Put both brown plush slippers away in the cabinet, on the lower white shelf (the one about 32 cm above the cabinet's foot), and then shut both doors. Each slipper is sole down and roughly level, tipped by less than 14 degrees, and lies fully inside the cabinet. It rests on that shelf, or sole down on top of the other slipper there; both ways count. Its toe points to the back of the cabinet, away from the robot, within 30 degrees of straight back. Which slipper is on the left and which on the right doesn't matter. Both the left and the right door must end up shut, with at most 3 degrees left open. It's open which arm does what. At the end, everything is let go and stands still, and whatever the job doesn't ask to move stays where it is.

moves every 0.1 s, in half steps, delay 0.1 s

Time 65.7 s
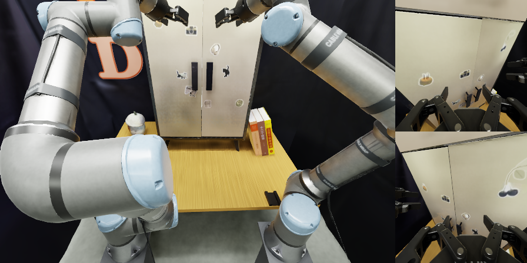C535 R527514453462542582591500542088 L482514454542542580589500454087

done
